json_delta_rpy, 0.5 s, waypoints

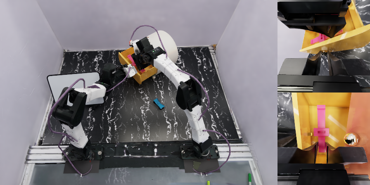R 477 6 149, 53 36 -77, 59 -81 3, 24. L 457 80 140, 72 -64 -28, -65 -46 -61, 23. Camera -187 11 955, 51 0 -86, -1 -100 -1

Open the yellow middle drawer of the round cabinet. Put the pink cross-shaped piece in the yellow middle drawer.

{"right": {"position": {"x": 5.5, "y": -2.8, "z": -24.3}, "rotation": {"roll": -1.2, "pitch": 1.2, "yaw": 0.0}, "grip": 0.42}, "left": {"position": {"x": 0.0, "y": 0.0, "z": -0.1}, "grip": 0.00}}
